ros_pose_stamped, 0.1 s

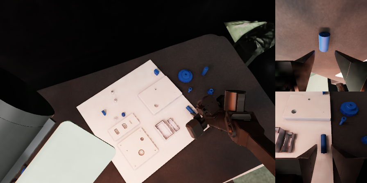R 304 -301 42, 59 19 -78, 30 -95 0, 30. L 322 345 80, -24 -24 -94, 69 -72 0, 44. Camera 151 -6 778, 39 -14 -91, -36 -93 -1
right_pose: {position: {x: 0.3037, y: -0.3009, z: 0.0416}, orientation: {x: -0.934, y: -0.142, z: -0.325, w: 0.050}}
right_gripper: {position: 0.0304}
left_pose: {position: {x: 0.3216, y: 0.3450, z: 0.0799}, orientation: {x: 0.915, y: 0.366, z: -0.160, w: 0.065}}
left_gripper: {position: 0.0445}

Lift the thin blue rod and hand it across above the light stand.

right_pose: {position: {x: 0.3046, y: -0.3009, z: 0.0394}, orientation: {x: -0.933, y: -0.143, z: -0.325, w: 0.050}}
right_gripper: {position: 0.0305}
left_pose: {position: {x: 0.3215, y: 0.3450, z: 0.0800}, orientation: {x: 0.914, y: 0.366, z: -0.160, w: 0.065}}
left_gripper: {position: 0.0455}
